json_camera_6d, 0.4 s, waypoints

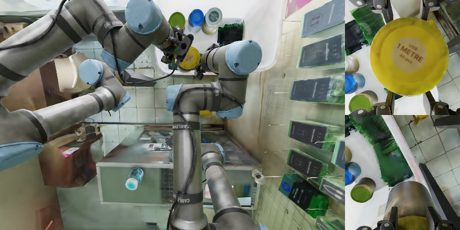R 120 -227 606, -14 -29 95, -46 87 19, 41. L 22 -275 600, 31 -13 94, -45 85 27, 40. Camera 1257, -6 20 -98
{"right": {"position": [0.120, -0.227, 0.606], "rotation": [0.875, 0.410, 0.257, -0.462, 0.865, 0.194], "gripper": 0.041}, "left": {"position": [0.022, -0.275, 0.600], "rotation": [0.836, 0.510, -0.200, -0.454, 0.849, 0.269], "gripper": 0.040}}

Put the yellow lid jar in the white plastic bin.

{"right": {"position": [0.205, -0.344, 0.641], "rotation": [0.864, 0.424, 0.272, -0.481, 0.855, 0.194], "gripper": 0.040}, "left": {"position": [0.114, -0.389, 0.635], "rotation": [0.822, 0.534, -0.200, -0.479, 0.837, 0.266], "gripper": 0.040}}
